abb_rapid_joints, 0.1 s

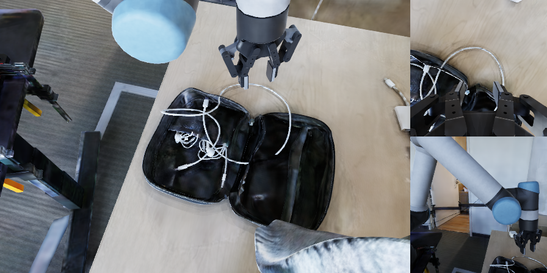R joints -193 -66 108 -138 -94 -117, 600 -19 89, 8 -9 -99, 97 24 6, 42. Camera 483 -372 554, 2 45 -89, 100 -6 0
MoveAbsJ [-192.9,-65.9,108.2,-138.3,-94.1,-116.6], vmax, fine, tool0;
g_MoveTo 42.2;

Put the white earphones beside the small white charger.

MoveAbsJ [-199.9,-68.2,115.5,-146.1,-96.6,-130.6], vmax, fine, tool0;
